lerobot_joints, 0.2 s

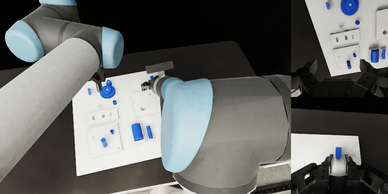R joints -181 -49 111 -196 -82 -8, 711 -94 33, 70 12 -71, 17 -98 0, 24. L joints -201 -68 86 -97 -94 -17, 586 143 181, -19 0 -98, -7 -100 2, 85. Camera 144 -13 756, 57 -4 -82, -9 -100 -1
{"right_j1.pos": -180.8, "right_j2.pos": -48.7, "right_j3.pos": 110.5, "right_j4.pos": -196.3, "right_j5.pos": -82.3, "right_j6.pos": -7.7, "right_grip.pos": 28, "left_j1.pos": -201.5, "left_j2.pos": -68.2, "left_j3.pos": 85.7, "left_j4.pos": -97.0, "left_j5.pos": -94.3, "left_j6.pos": -16.8, "left_grip.pos": 100}

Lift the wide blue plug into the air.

{"right_j1.pos": -180.7, "right_j2.pos": -48.6, "right_j3.pos": 110.3, "right_j4.pos": -196.2, "right_j5.pos": -82.4, "right_j6.pos": -7.6, "right_grip.pos": 28, "left_j1.pos": -200.7, "left_j2.pos": -55.7, "left_j3.pos": 72.0, "left_j4.pos": -93.3, "left_j5.pos": -96.6, "left_j6.pos": -26.1, "left_grip.pos": 100}
